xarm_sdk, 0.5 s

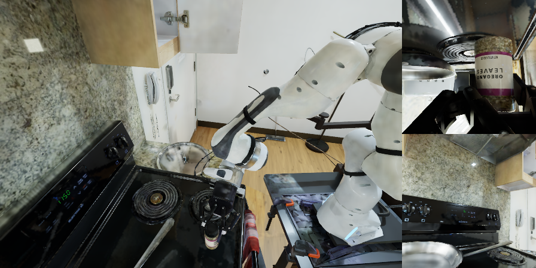R 516 91 138, 37 76 -53, -89 45 3, 45. Camera 568 393 757, -5 -80 -59, -100 6 0
arm.set_servo_cartesian([516.0, 91.4, 138.2, 177.0, 57.8, -119.5])
arm.set_gripper_position(436)

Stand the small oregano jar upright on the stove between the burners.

arm.set_servo_cartesian([521.5, 106.1, 111.1, 180.3, 59.9, -114.7])
arm.set_gripper_position(56)
